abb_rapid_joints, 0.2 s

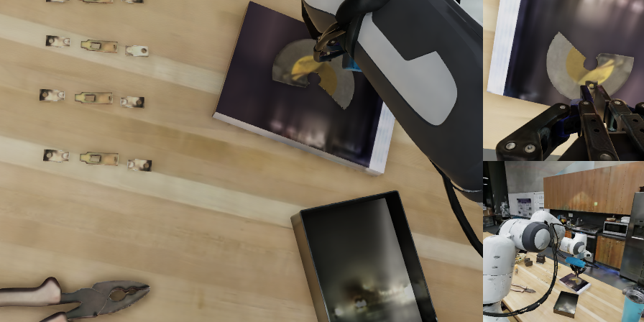R joints -13 16 4 -108 3 126 -7, 618 -92 60, 1 4 -100, 6 100 5, 11. Camera 297 206 695, 27 -27 -92, -7 -96 26
MoveAbsJ [-13.3,16.4,4.2,-108.1,2.9,125.8,-7.4], vmax, fine, tool0;
g_MoveTo 11.2;

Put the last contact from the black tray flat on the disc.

MoveAbsJ [-12.3,19.0,3.5,-107.0,0.2,127.2,-4.5], vmax, fine, tool0;
g_MoveTo 0.0;
